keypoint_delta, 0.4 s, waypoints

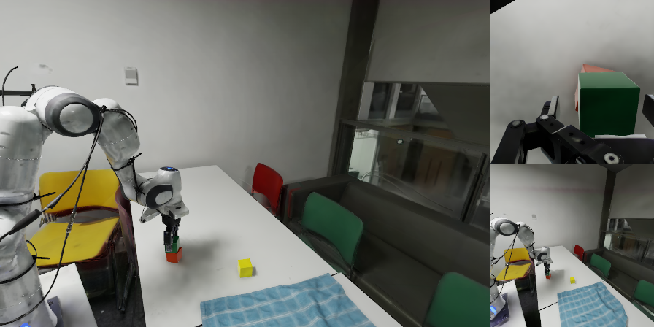R -279 674 925, -1 100 0, -1 0 100, 88. Camera 749, 1 31 95, 100 -4 0

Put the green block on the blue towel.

R500500500500500545500500455
